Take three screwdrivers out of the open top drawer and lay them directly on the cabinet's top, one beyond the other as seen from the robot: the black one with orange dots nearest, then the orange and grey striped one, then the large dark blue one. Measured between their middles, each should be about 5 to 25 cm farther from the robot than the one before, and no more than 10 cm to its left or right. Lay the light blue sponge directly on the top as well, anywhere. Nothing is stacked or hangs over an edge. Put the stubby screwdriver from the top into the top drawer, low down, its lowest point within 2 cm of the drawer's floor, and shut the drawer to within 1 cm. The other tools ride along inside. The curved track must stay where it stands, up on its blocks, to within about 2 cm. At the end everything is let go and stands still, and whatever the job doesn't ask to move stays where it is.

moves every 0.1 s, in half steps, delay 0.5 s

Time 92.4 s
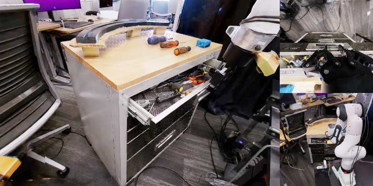C537 R572571357485597518425501434047e639419321

R440512562
R445512556
R449512551
R460512540
R469514529
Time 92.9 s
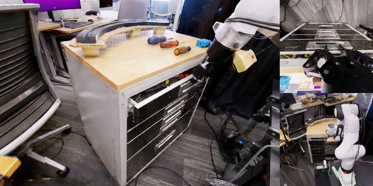C537 R560571370478594526425501434047e632423326

R477514520
R482514516
R483514515
R484514513
R484514513
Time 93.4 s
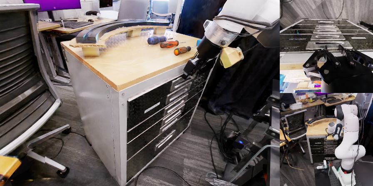C537 R555570376477594526425500434047e630425329

R484514513
R484514513
R484514513
R484514513
R484514513
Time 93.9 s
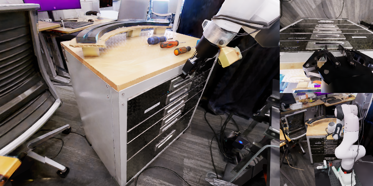C537 R554570377477594526425500434047e631425329

R484514513
R484514513
R494510501
R503506490
R523486467
R544464445
R557426428498500499537
R567390423500502500537
R567390438502500497533
R573408453505500494524
R565444470505500494515
R555472480505500494506
R544490489502500494500
R535498495
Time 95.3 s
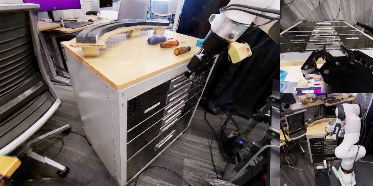C537 R557561368475594524424496435068e637420322

R528500497
R524498496
R521496496
R515494497
R508496499
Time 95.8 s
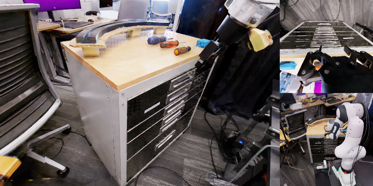C537 R562554365476594525424498435083e646414312

R503498500
hold
hold
hold
hold
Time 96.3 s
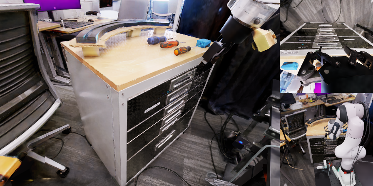C537 R565553364478594526424500434083e647414310

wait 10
R496498502
R496498502
hold
hold
hold
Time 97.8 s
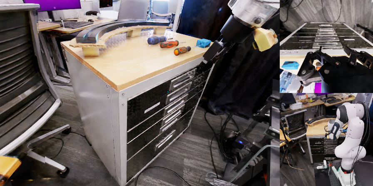C537 R565553364478594526424500434083e647414310

done
